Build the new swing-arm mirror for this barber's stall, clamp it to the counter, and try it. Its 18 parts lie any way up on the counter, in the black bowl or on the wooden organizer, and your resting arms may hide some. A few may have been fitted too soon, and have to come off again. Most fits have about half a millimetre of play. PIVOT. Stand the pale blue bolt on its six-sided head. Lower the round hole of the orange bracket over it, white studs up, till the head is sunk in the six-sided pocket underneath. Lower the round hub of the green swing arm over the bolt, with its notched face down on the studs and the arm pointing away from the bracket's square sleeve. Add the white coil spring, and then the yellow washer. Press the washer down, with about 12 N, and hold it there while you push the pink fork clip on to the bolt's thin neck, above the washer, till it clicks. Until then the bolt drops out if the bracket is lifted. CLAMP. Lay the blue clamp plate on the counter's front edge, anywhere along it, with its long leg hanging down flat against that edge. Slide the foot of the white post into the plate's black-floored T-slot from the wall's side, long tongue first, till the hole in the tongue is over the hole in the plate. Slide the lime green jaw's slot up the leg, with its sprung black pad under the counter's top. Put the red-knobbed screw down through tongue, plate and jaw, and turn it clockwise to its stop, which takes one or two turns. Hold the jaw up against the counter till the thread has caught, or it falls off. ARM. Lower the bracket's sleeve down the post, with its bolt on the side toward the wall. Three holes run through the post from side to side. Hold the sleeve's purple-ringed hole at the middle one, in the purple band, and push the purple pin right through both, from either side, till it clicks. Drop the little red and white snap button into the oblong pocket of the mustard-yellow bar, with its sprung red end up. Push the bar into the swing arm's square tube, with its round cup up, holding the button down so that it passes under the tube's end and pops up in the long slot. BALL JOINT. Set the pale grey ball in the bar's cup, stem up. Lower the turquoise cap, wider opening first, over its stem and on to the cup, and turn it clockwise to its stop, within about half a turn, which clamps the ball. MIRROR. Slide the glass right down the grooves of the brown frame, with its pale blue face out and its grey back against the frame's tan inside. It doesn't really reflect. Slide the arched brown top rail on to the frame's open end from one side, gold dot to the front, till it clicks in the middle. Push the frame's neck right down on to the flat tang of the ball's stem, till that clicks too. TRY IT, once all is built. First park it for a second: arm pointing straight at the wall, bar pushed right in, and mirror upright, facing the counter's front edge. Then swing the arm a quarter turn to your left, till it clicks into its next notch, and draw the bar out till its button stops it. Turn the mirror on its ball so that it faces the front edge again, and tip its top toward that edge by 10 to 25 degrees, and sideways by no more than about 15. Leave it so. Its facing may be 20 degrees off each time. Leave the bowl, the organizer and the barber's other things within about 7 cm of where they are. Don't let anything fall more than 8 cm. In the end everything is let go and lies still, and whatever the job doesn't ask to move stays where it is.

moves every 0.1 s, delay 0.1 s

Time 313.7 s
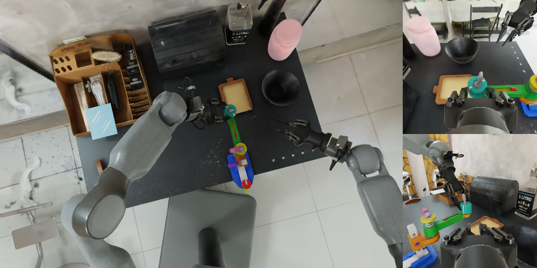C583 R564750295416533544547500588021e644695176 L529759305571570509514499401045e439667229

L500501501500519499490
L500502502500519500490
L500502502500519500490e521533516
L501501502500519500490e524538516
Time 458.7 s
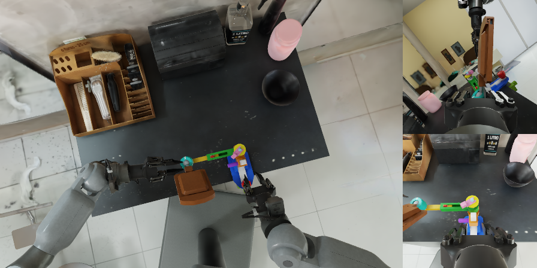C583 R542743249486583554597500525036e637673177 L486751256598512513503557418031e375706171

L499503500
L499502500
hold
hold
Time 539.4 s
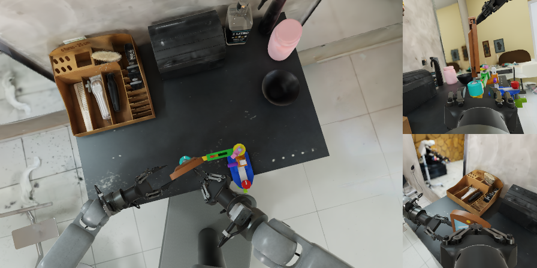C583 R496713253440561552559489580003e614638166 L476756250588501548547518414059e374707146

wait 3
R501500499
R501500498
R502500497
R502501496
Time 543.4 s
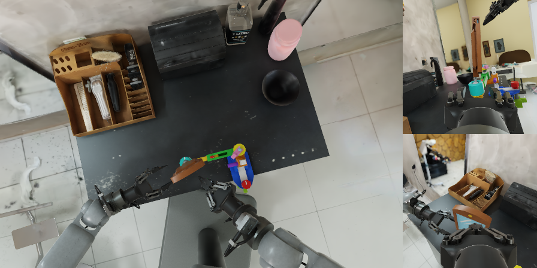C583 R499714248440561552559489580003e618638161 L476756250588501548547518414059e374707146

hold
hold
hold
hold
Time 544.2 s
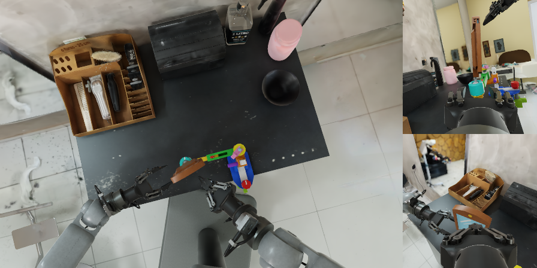C583 R499714248440561552559489580003e618638161 L476756250588501548547518414059e374707146

hold
hold
hold
hold
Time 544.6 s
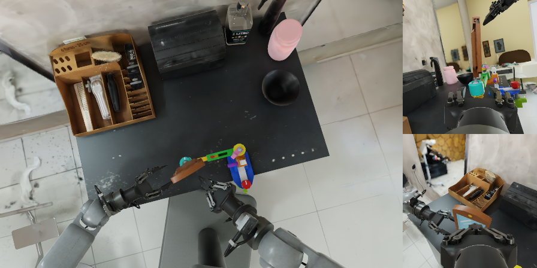C583 R499714248440561552559489580003e618638161 L476756250588501548547518414059e374707145

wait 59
L501493499498499497500
L503486497497498495500
L506478496499499497500
L509471497500499499500
L513466500
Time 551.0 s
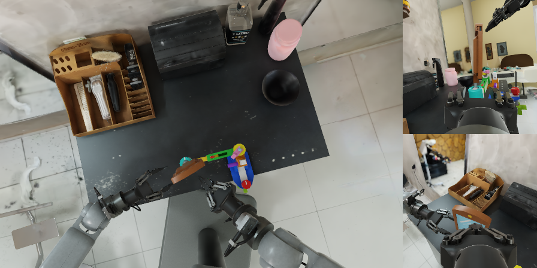C583 R499714248440561552559489580003e618638161 L477749249586499551551513415059e374708142

L517465501501499499500
L521469503e501509497
L523473503501499499500e500509503
L518482503
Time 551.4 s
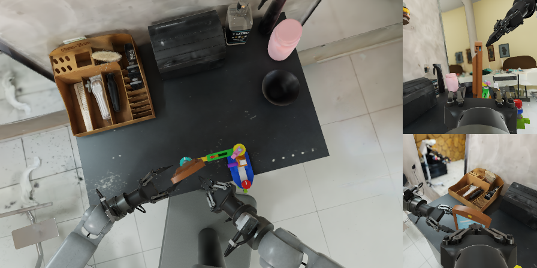C583 R499714248440561552559489580003e618638161 L484737251585498553553513416059e375710139

L514491501501500500500
L509495502
L508496501500500500500
L507496501
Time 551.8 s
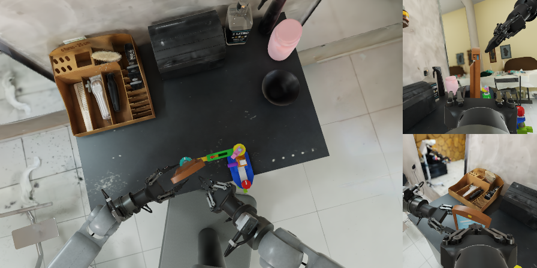C583 R499714248440561552559489580003e618638161 L488735251585498553553513416059e374710142

L505497501
L505498501
L505498501500499500500
L506498500
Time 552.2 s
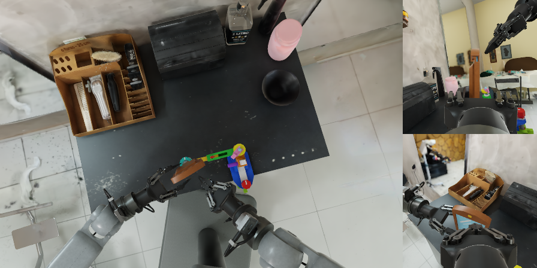C583 R499714248440561552559489580003e618638161 L490734252584498554554513417059e374710143

L507499499
L506499500
L506500499
L505500498
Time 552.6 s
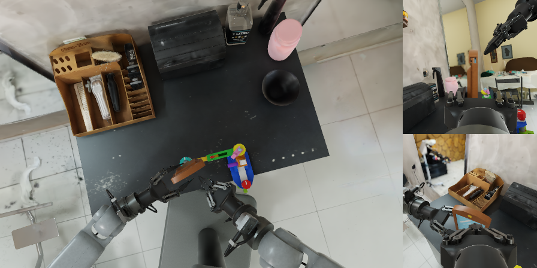C583 R499714248440561552559489580003e618638161 L492734252584498554554513417059e374710145

L504500498
L503501498
L502501497
L502501497
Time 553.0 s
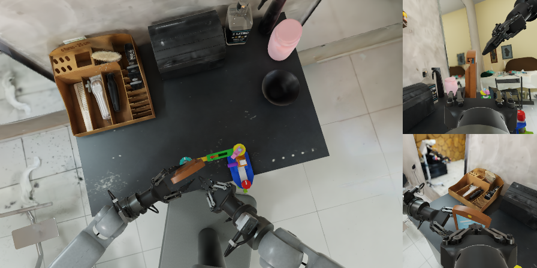C583 R499714248440561552559489580003e618638161 L493733251584498554554513417059e374710145

L501501498
L501501498
L501501498
L501501498
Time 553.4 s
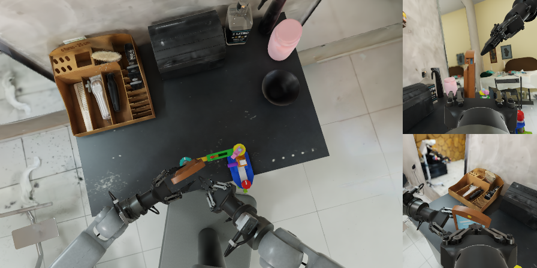C583 R499714248440561552559489580003e618638161 L493733250584498554554513417059e374710145

hold
L501501499
L501501499
L501501498
L501501498
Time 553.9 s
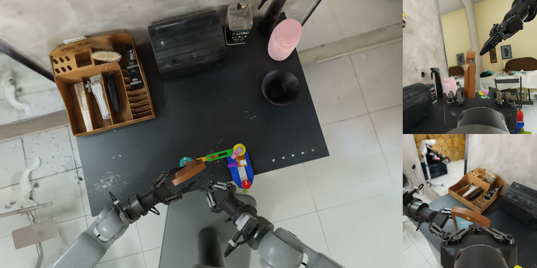C583 R499714248440561552559489580003e618638161 L494734249584498554554513417059e374710145

hold
hold
hold
hold
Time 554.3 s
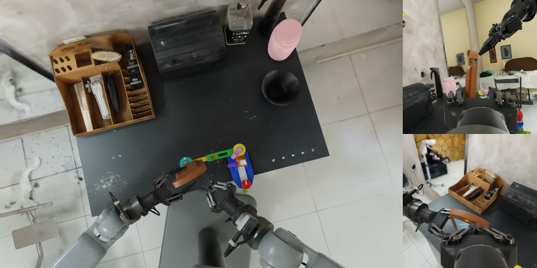C583 R499714248440561552559489580003e618638160 L494734249584498554554513417059e374710144

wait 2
R500500499 L499500502
L497499503
R501500499 L494499504
L491498505
L487497504
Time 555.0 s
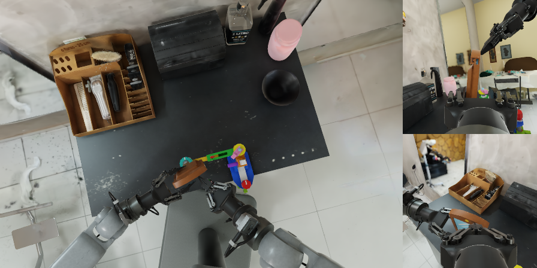C583 R499714247440561552559489580003e618638160 L492734250584498554553513416059e374710143

R501501499 L485497502
L488498502
L489499500
L488499499
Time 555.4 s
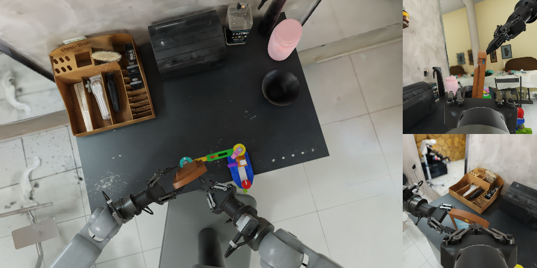C583 R499714247440561552559489580003e618638160 L488734250584498554553513416059e375711139

L487499499
L489500499
L491500499
R500500499e498497496 L492500499
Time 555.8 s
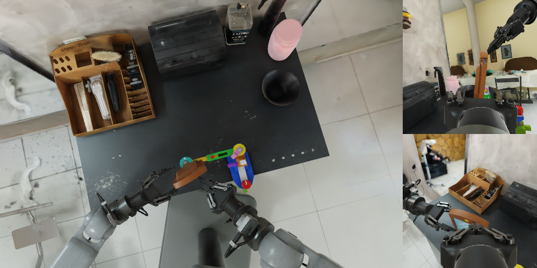C583 R499714247440561552559489580003e618638160 L484734249584498554554513417059e376711135

Re498497495 L492500499
L492500499
L492500499
L493500500
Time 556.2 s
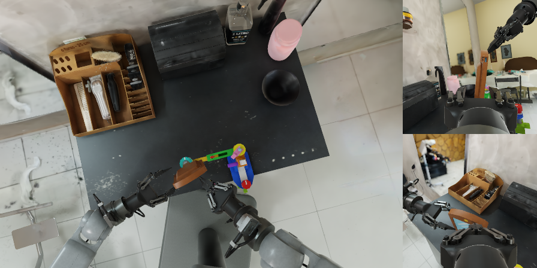C583 R500714247440561552559489580003e618638159 L481734248584498554554513417059e376711132

L494500500
L494500499
L494500499
R501500500 L495500500
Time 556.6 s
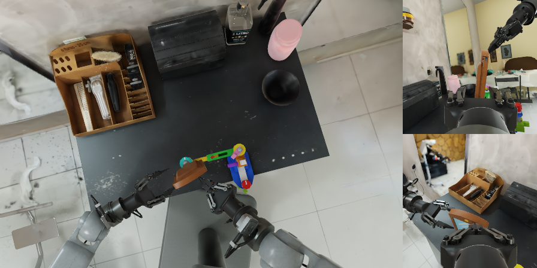C583 R500714247440561552559489580003e618638159 L479735247584498554554513417059e377711130

L495500500
R500500499 L495500500
L494500500
L495500499
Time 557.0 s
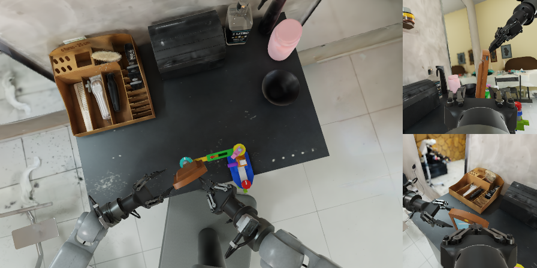C583 R500714247440561552559489580003e618638159 L478735247584498554554513417059e377712129

R501499500 L494501499
L495501499
L495501500
L497500500e501505497
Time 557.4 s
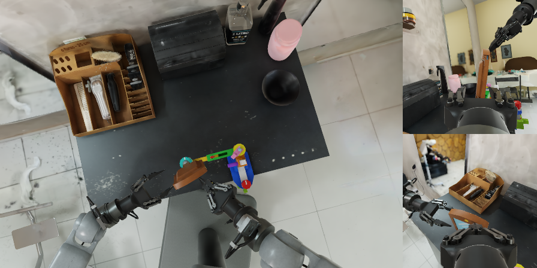C583 R500714247440561552559489580003e618638159 L476736246584498554554513417059e377712127

Le501505498
hold
hold
hold
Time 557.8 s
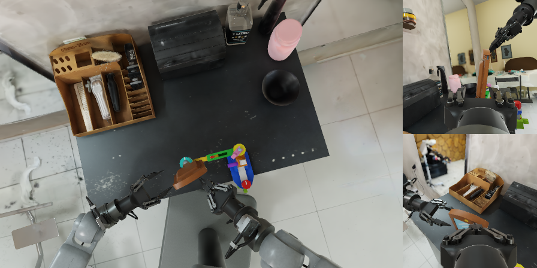C583 R500714247440561552559489580003e618638159 L476736246584498554554513417059e378713127

R499500501
R499500503
R498500504
R497499505
R496500505
R496499505
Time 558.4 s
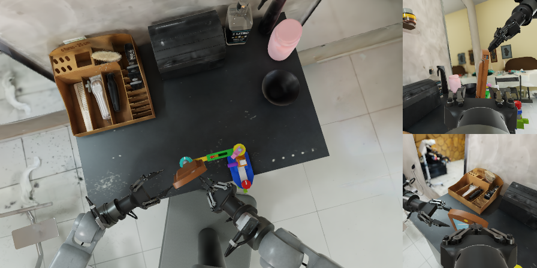C583 R499714248440561552559489580003e617637160 L475736246584498554554513417059e378713127

R496499504
R496499504
R497499503
R497499502
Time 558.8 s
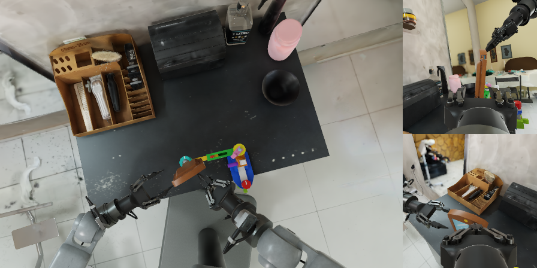C583 R498713250440561552559489580003e616637161 L475736246584498554554513417059e378713127

R497500502
R497500502
R498500502
R498499502
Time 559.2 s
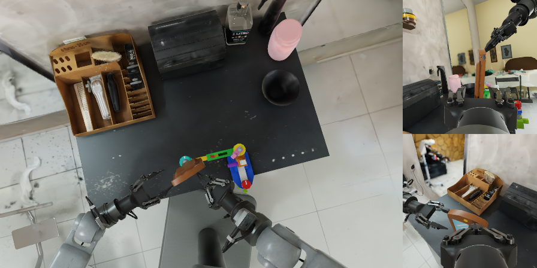C583 R498713250440561552559489580003e615637162 L475736246584498554554513417059e378713127

R498499502
R498499502
R498499501
R498499501
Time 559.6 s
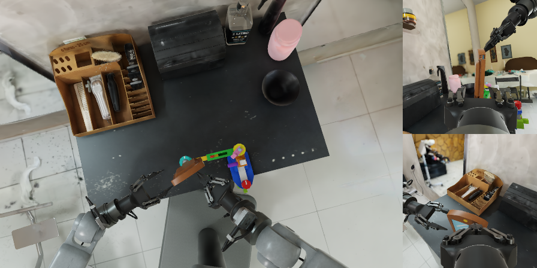C583 R498713251440561552559489580003e615637162 L475736246584498554554513417059e378713127

R498500501
R498500501
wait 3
L502505502502499499496
L505510503504499499500
L506514504504499499500
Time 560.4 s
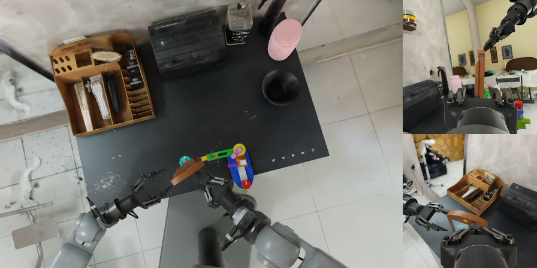C583 R497713251440561552559489580003e615637162 L476738247584496555555516418056e377712129

L504510503
L505509504500500499492
L506508506500500500492
L507510506500500500495
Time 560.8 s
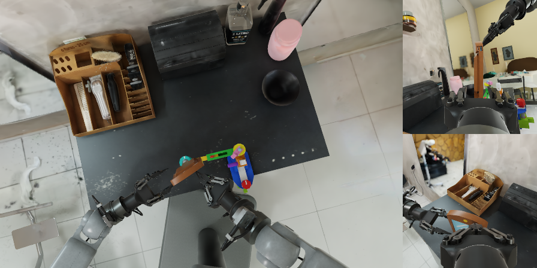C583 R497713251440561552559489580003e615637162 L479742248583494555555517418050e376712135

L507510507
L508511507
L507510506e498503516
L507508506500500500491e499503514
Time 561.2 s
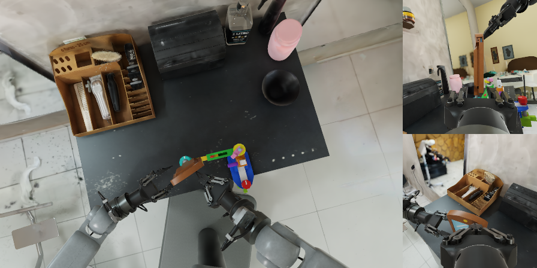C583 R497713251440561552559489580003e615637162 L482746251583494555555517418049e374711142

L507506507500500500491
L508505506500500500494
L507505506
L506504505
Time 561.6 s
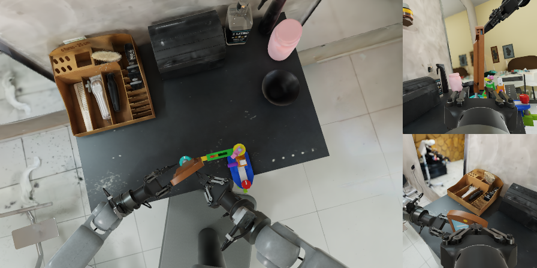C583 R497713251440561552559489580003e615637162 L484748253583494555555517418041e374711148

L505504505
L504503504
L504502503
L504501503
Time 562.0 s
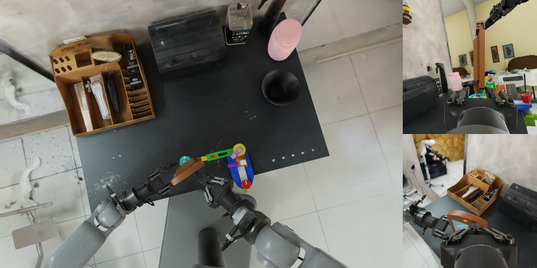C583 R497713251440561552559489580003e615637162 L486750255583494555555517418041e374710153

L504501503
L504500504500500500495
L504500504
L504500503
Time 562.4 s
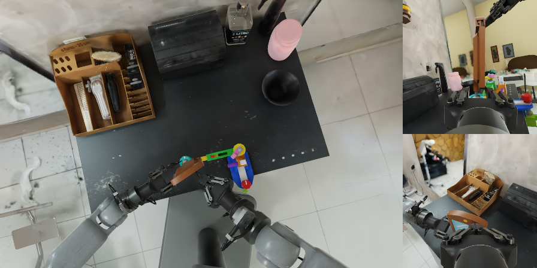C583 R497713251440561552559489580003e615637162 L488750256583495555555517418037e374709156

L503501503
L504501503
L503501503
L503500503
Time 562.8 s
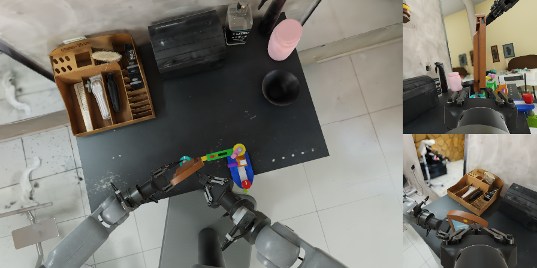C583 R497713251440561552559489580003e615637162 L489751257583495555555517418036e374708159

L503500503
L504500503
L503500502
L502500501
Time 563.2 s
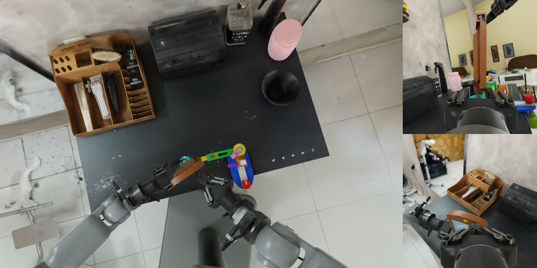C583 R497713251440561552559489580003e615637162 L491751258583495555555517418036e374708162

L501500501
hold
hold
hold
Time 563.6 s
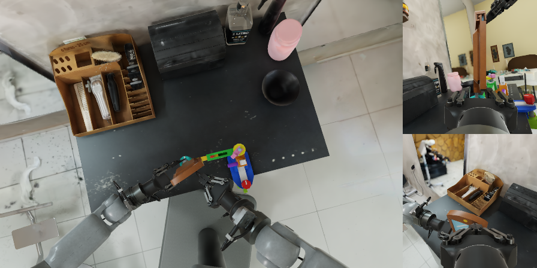C583 R497713251440561552559489580003e615637162 L491751258583495555555517418036e374707163

hold
L500500500500500499471
L500500500500500499471
L500501501500500500481
L500500500500500500491
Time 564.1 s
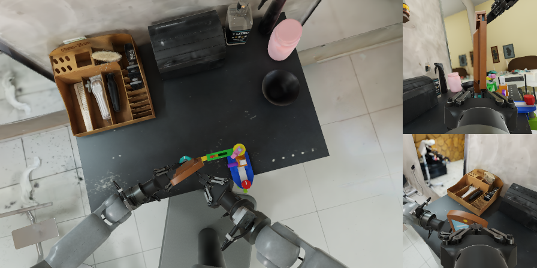C583 R497713251440561552559489580003e615637162 L491751259583494555555517418017e374707163

L500500500500500500491
L500500500500500500491
R501500498 L500500500499501502490
R502500496 L501500500498502503490
R500500496 L501499501498502503490
R498499497 L501500500498502503490
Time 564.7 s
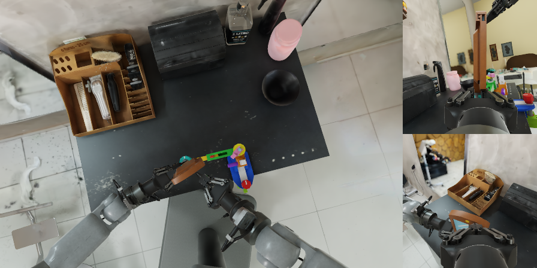C583 R497713250440561552559489580003e615637162 L491751259584498553553516417017e374708162

R496499497 L501500500498502503490
R497500498
R497501498 L500499500498501501490
R497500498 L500500500498501502490
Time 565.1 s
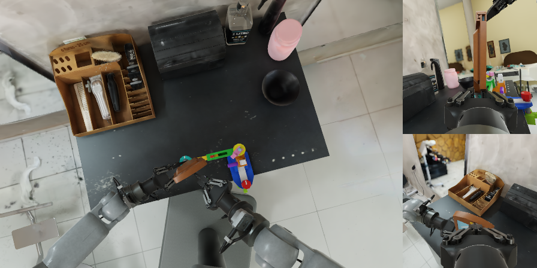C583 R496713250440561552559489580003e614636162 L491751259585501552551516416017e374708161

R496500497 L501500500498502503490
R497500497
R499500498
hold
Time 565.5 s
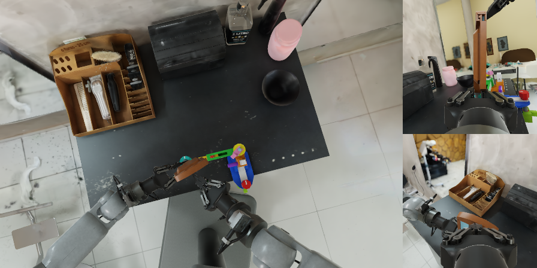C583 R495713249440561552559489580003e613636162 L492751259586504551549515414017e374708160

hold
hold
hold
hold
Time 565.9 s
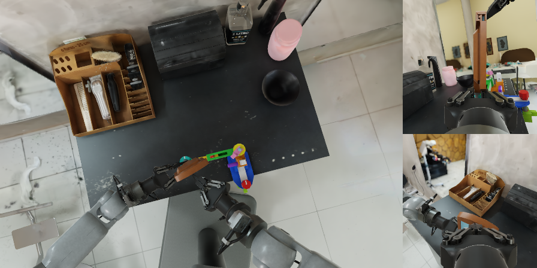C583 R495713249440561552559489580003e613636162 L492751259586504550549515414017e374708160

L499500500500500500514
L499500500500500500514
L500499500500500500511
L501499500
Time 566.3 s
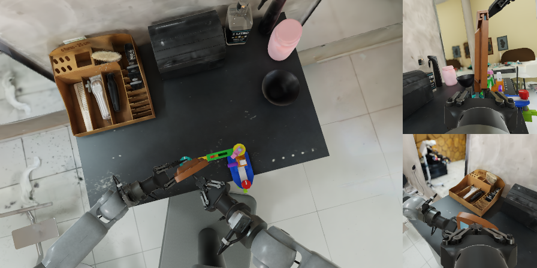C583 R495713249440561552559489580003e613635162 L492752259586505550549515414029e374708160

hold
hold
hold
L500499500500500500516
L500499500500500500516
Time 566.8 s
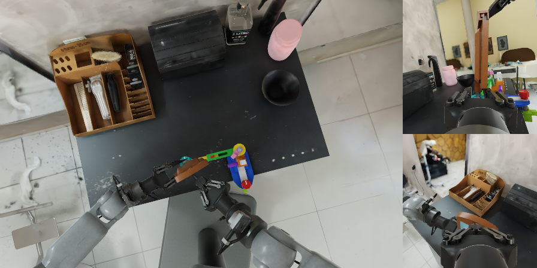C583 R495713249440561552559489580003e613635162 L492751259586504550549515414034e374708160

L500500500500500500511
hold
hold
hold
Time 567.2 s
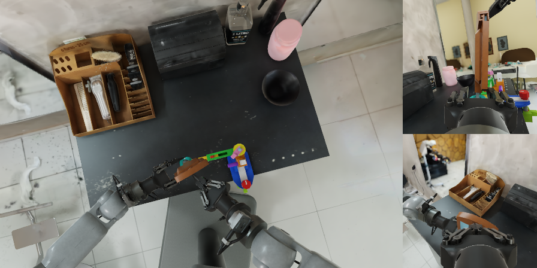C583 R495713249440561552559489580003e613635162 L492751259586504550549515414045e374708159

hold
L498500498500500500510
L495500497500500500510
L491500495500500500512
L488500493500500500507
L487500493
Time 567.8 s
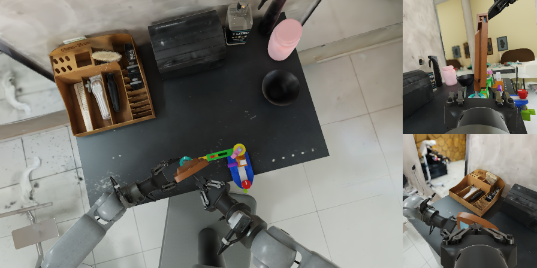C583 R495713249440561552559489580003e613635162 L488751257586504550549515414058e374710155

L489500494
L489500494
L488500493
L488501494
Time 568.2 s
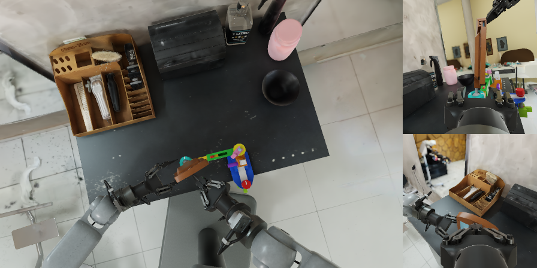C583 R495713249440561552559489580003e613635162 L484751254586504550549515414059e374712148

L489501495
L490501495
L490502496
L493502498
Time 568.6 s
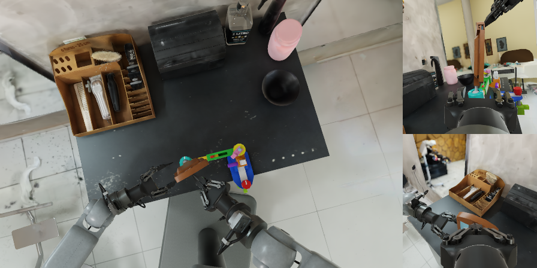C583 R495713249440561552559489580003e613635162 L480751252586504550549515414059e374713142

L493502498
L493501497
L492502497
L493501498
